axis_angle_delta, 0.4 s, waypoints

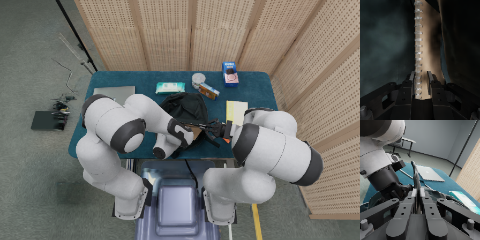R 326 -136 198, 27 94 -19, 94 -21 28, 5. L 348 -31 52, 65 -33 -68, 59 -35 73, 19. Camera -128 -40 1134, 46 3 -89, 5 -100 -1

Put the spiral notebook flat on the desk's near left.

right position: 0.0 0.0 0.0; rotation: -0.31 0.57 0.76 0.1; gripper: 0.0
left position: -2.9 -0.5 1.4; rotation: 0.02 0.00 1.00 15.7; gripper: 0.0
